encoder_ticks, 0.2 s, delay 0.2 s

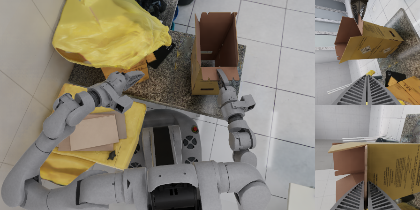R joints -132 -7 15 -159 109 0 -36, 457 -267 410, 97 5 -25, -25 3 -97, 4. L joints 95 66 -30 -152 -1 5 -61, 425 70 520, 57 -63 -52, -34 39 -85, 0. Camera -46 30 1442, 34 -1 -94, -9 -100 -2
542,1964,2215,240,3289,2052,1636,4,3127,2797,1711,315,2039,2108,1356,0

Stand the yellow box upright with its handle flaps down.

543,1965,2217,232,3290,2056,1628,0,3129,2803,1707,315,2034,2109,1361,0
